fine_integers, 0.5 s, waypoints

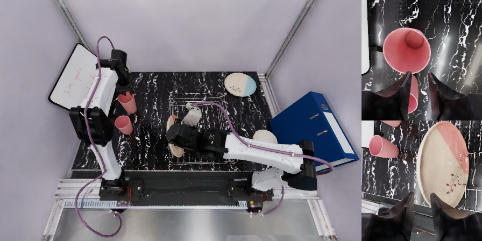R 177 49 238, 73 36 -58, 7 -88 -46, 27. L 447 299 183, 43 12 -89, 16 -99 -5, 26. Camera -120 11 854, 51 1 -86, 0 -100 -1
17739,4917,23818,-24368,1751,-10766,2731,44710,29936,18310,-29686,-2196,-6934,2618

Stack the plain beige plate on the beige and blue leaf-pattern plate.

21395,7543,20837,-24319,1720,-10656,2858,44698,29934,18299,-29685,-2189,-6920,2670
